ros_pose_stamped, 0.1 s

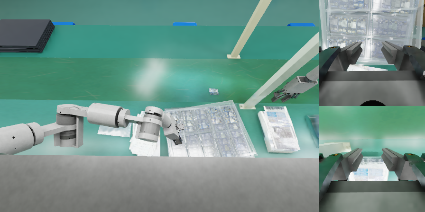R 569 -710 99, 0 1 -100, -2 -100 -1, 45. L 337 -90 136, 7 -34 -94, -98 -18 0, 46. Base. Camera 107 2 908, 46 1 -89, 1 -100 -1
right_pose: {position: {x: 0.5690, y: -0.7100, z: 0.0987}, orientation: {x: -1.000, y: 0.010, z: -0.002, w: 0.004}}
right_gripper: {position: 0.0448}
left_pose: {position: {x: 0.3366, y: -0.0897, z: 0.1358}, orientation: {x: 0.758, y: -0.629, z: 0.134, w: 0.110}}
left_gripper: {position: 0.0458}
base: {forward: 0.0000, left: 0.0000, turn_left: 0.000}

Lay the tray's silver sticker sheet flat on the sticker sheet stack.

right_pose: {position: {x: 0.5691, y: -0.7090, z: 0.0958}, orientation: {x: -1.000, y: 0.011, z: -0.003, w: 0.004}}
right_gripper: {position: 0.0458}
left_pose: {position: {x: 0.3351, y: -0.0904, z: 0.1333}, orientation: {x: 0.756, y: -0.630, z: 0.135, w: 0.111}}
